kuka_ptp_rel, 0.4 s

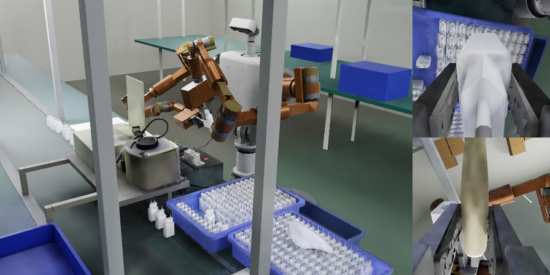R joints 142 -69 -141 -120 62 22 -157, 231 49 352, 0 100 0, -94 0 34, 13. L joints -1 76 -42 -102 -115 111 -30, 303 157 419, -28 -5 -96, -94 -17 29, 23. Camera 1241 1540 933, -53 -78 -34, -83 56 0

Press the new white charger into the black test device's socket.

R: GRIP(6.9)
L: PTP_REL {A1 -6.33, A2 9.52, A3 -0.38, A4 8.95, A5 -2.99, A6 0.19, A7 3.50}
L: GRIP(11.1)
